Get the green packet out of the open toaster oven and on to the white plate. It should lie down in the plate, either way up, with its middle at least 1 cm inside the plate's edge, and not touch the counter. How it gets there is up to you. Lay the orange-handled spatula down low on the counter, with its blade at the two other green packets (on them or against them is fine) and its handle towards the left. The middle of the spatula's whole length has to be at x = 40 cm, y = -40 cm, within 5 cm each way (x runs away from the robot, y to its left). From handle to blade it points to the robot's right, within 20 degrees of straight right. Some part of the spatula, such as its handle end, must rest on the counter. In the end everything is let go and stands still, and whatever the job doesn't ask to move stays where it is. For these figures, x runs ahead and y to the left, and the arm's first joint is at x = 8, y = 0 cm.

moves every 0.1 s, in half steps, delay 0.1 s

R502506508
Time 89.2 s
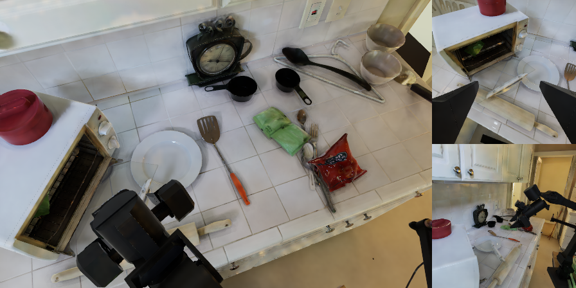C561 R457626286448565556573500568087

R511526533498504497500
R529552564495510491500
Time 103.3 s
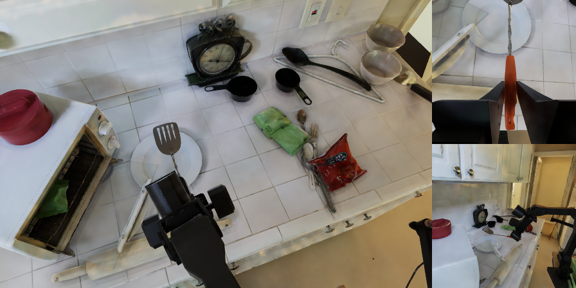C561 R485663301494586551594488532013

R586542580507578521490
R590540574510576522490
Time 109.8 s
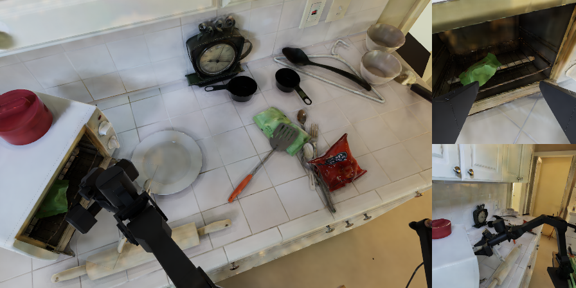C561 R414665313417537542549511587086

R458500455519476505500
R476500474511486503500
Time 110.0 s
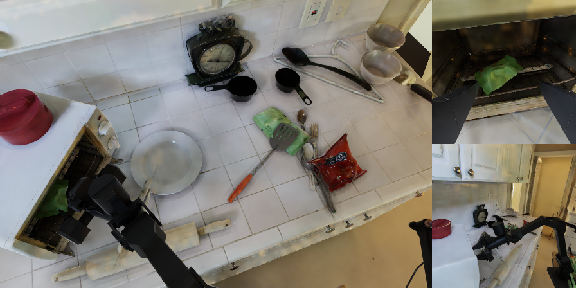C561 R409665308412533535540507591086

R491500489505494502500
hold
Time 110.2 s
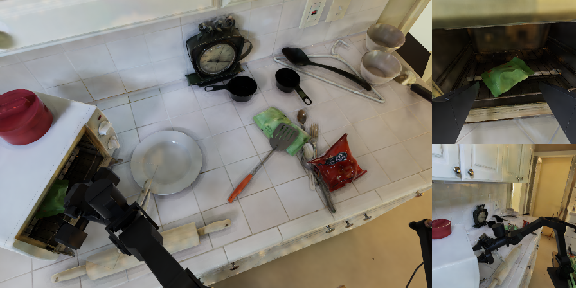C561 R406665305410530532534503594086

hold
hold
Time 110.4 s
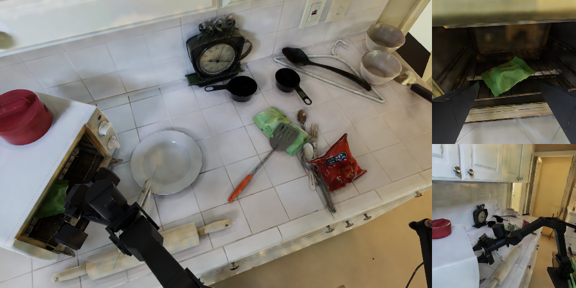C561 R406666305410530532534503594086

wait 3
R489504504
R477506508
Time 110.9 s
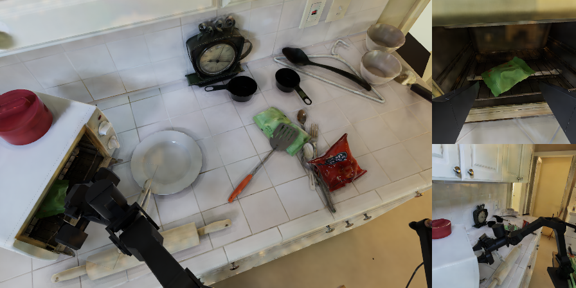C561 R405666305410530532534503594086

R475510512
R475510512
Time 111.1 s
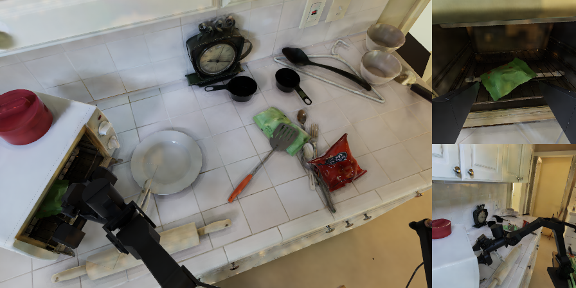C561 R404666306410530532534503594086

R474512510
R475508509
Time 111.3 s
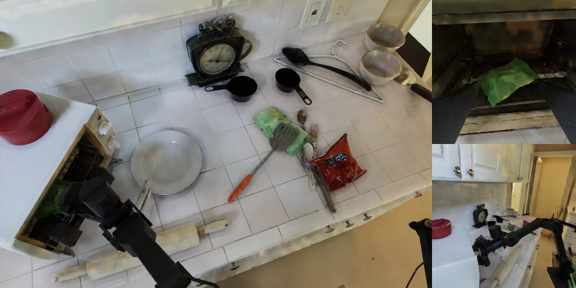C561 R401667307410530532534502594086

R478508510
R476508511
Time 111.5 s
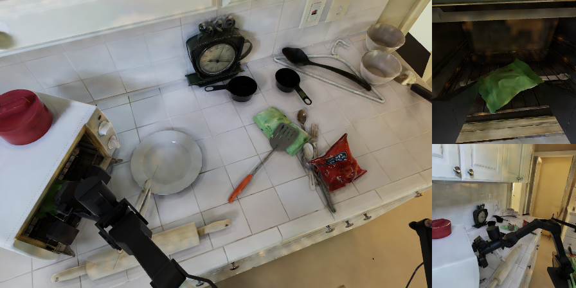C561 R398668308410530532534502594086

R482508508
R490506503497502499495
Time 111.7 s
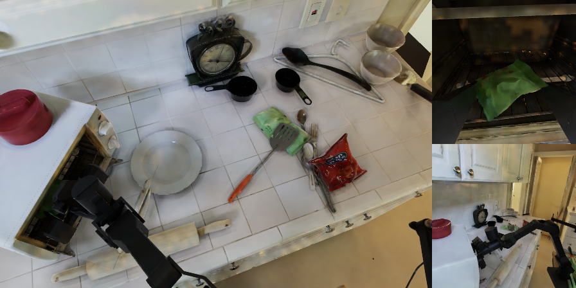C561 R397669309410530532534502594086

R499502503500502500495
R501502502500500500491
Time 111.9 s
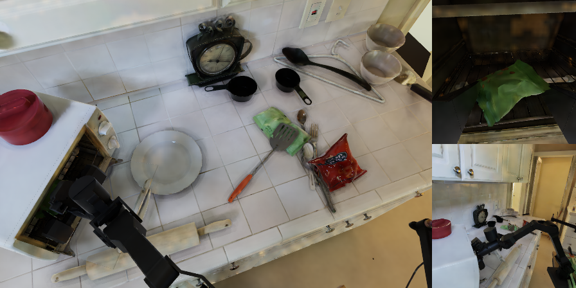C561 R395670309410530532534502594081

R500504500499500498491
R500502500500500500491
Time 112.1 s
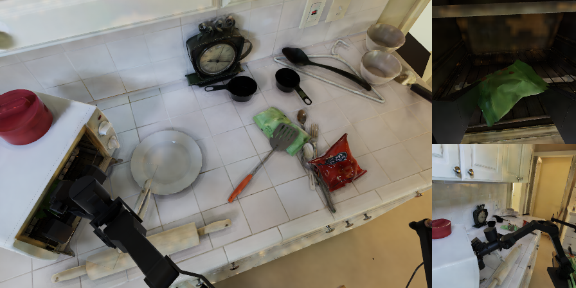C561 R395670309410530532535502594072

R499502498500500500491
R500502500500500500491
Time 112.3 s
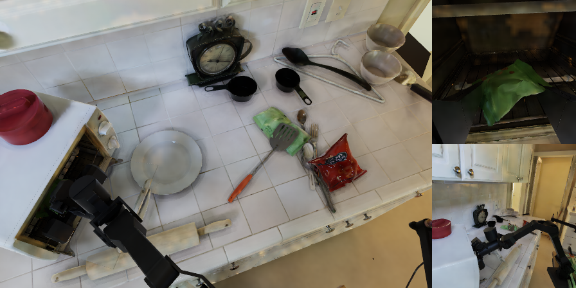C561 R395670309410530532535502594070

R501500502500500500491
R500500500500500500495
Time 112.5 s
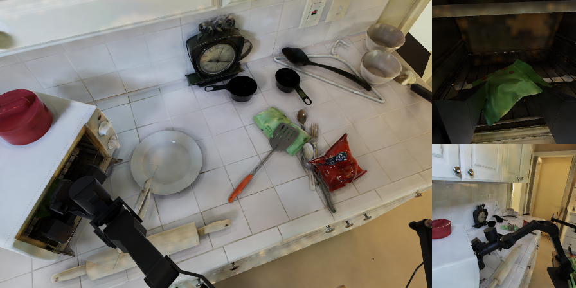C561 R395670309410530532535502594060

R500500500500500500491
R500500500500500500491
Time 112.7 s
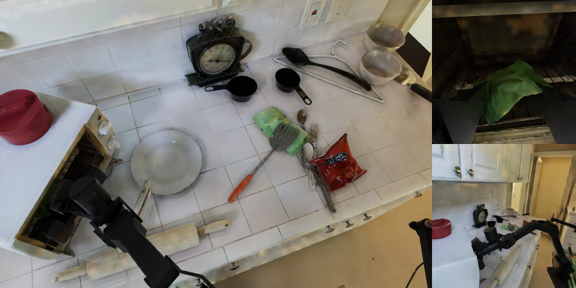C561 R395670309410530532535502594058

R500500500500500500495
R500500500500500500491
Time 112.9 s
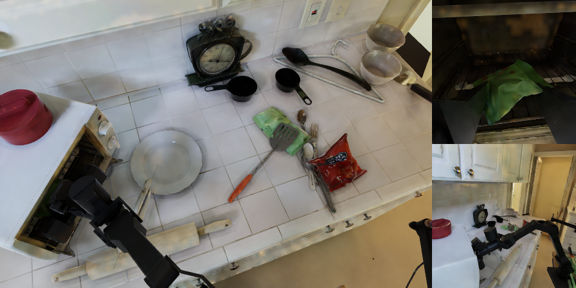C561 R395670309410530532535502594057

R500500500500500500495
R500502500500500500495
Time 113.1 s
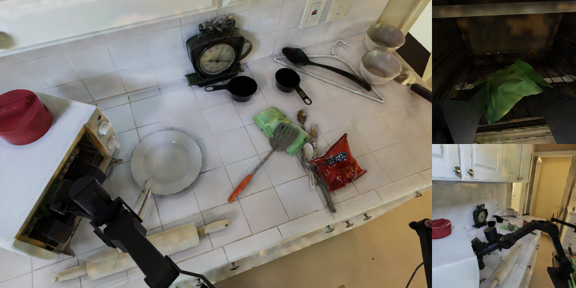C561 R395670309410530532535502594057

R510492497500500500495
R520486495500500500506
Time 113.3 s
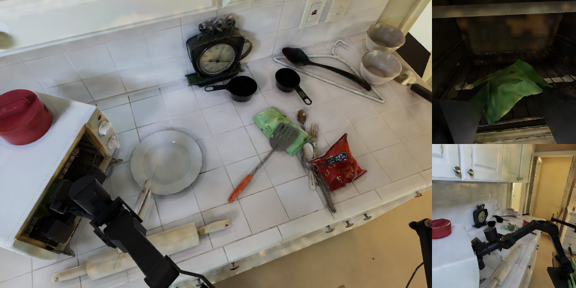C561 R396669309410530532535502594056

R533476489495504491500
R541466486492508482506
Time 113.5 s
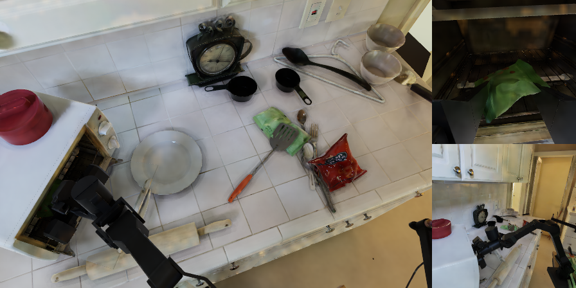C561 R398668309411531532535503594055

R548456482490510474500
R554452481489512472500
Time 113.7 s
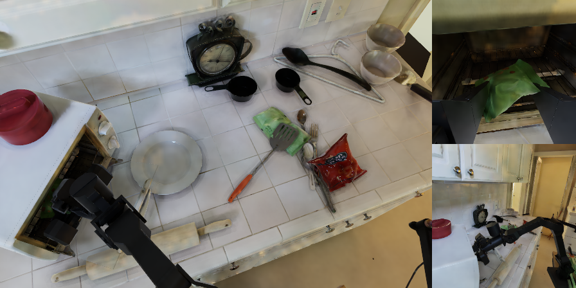C561 R402665307414539534538503592055

R551454481490512474500
R548458484492510477500
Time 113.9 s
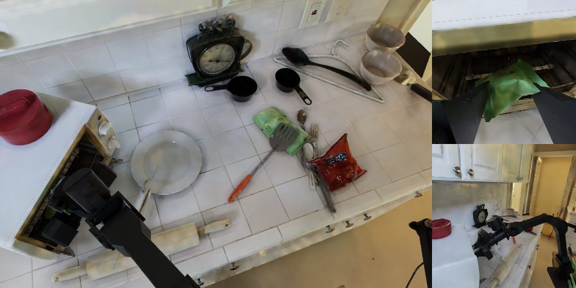C561 R407661306419547535541503591055

R531472490494506485500
R517482493495504491500
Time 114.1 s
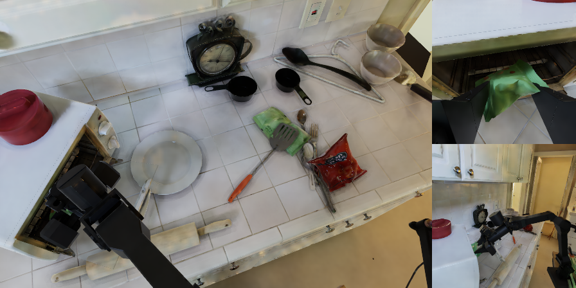C561 R411657304425555536545502589054

R507490496
R503494501
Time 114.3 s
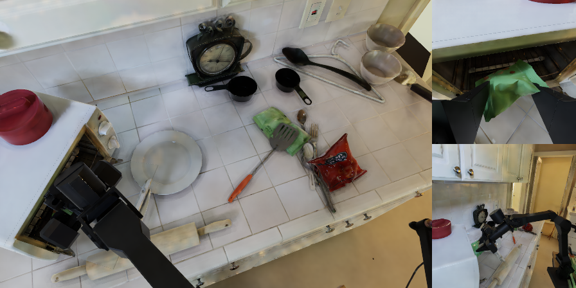C561 R414655303427558537546502589054

hold
hold
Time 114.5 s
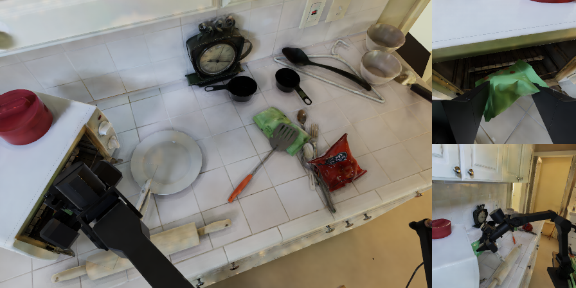C561 R414655303428559537546502589054

R510498517500502500500
R538502559499510494500
R580512613496522489500
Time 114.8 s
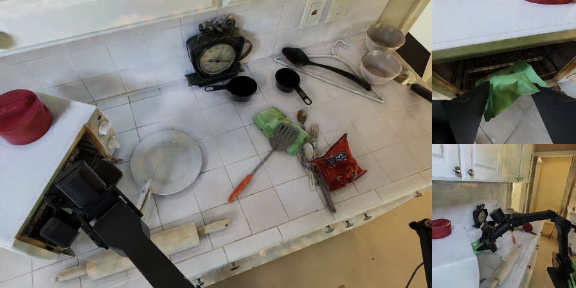C561 R415654306428559537547502588054

R623516649493530483500
R654522659490534483506
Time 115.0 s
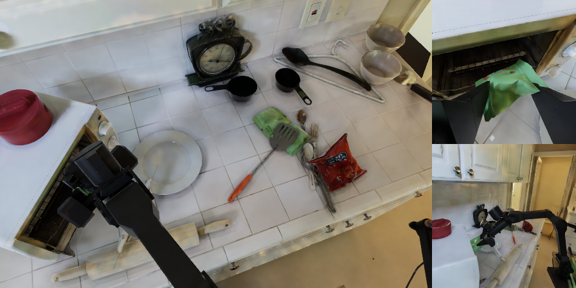C561 R425656318435563542555501583054

R672522647487534485500
R672524623486530487500
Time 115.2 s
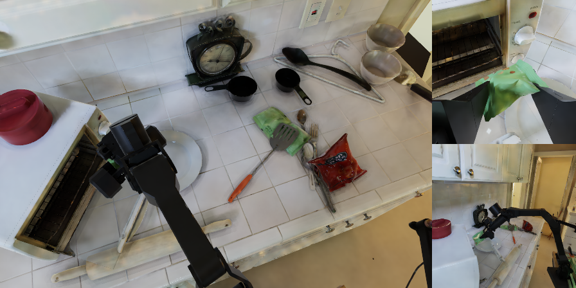C561 R441658334444568547565501576054

R648518589488524491500
R595510550493516495500
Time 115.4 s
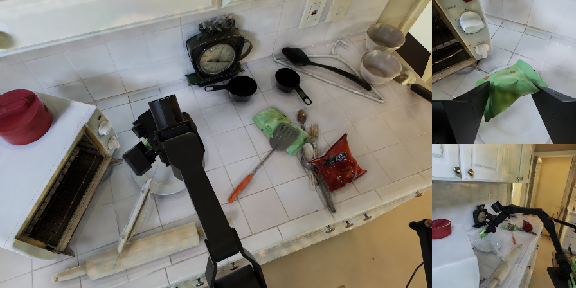C561 R459661345452573549573502569054

R538504518496506497500
hold
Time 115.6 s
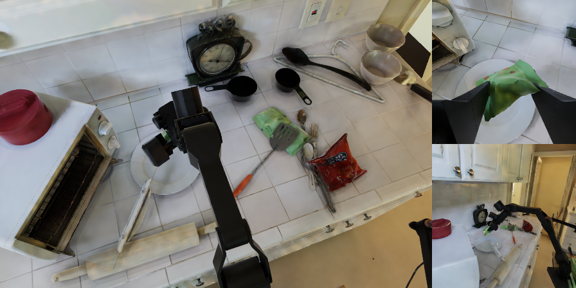C561 R467662349455575549576502565054

hold
hold
